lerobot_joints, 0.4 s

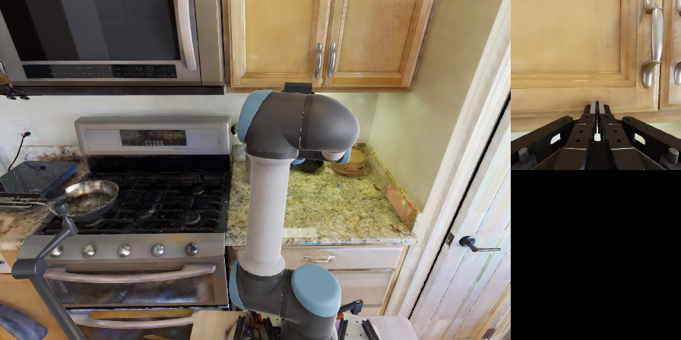R joints -197 -75 109 -224 -82 2, 681 -28 510, 98 -15 17, -15 -99 0, 1. Camera -446 150 820, 86 -1 -52, -1 -100 0
{"j1.pos": -196.8, "j2.pos": -74.9, "j3.pos": 109.0, "j4.pos": -223.8, "j5.pos": -82.0, "j6.pos": 1.6, "grip.pos": 1}

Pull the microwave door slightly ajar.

{"j1.pos": -189.9, "j2.pos": -88.5, "j3.pos": 118.8, "j4.pos": -219.1, "j5.pos": -87.3, "j6.pos": 0.5, "grip.pos": 18}
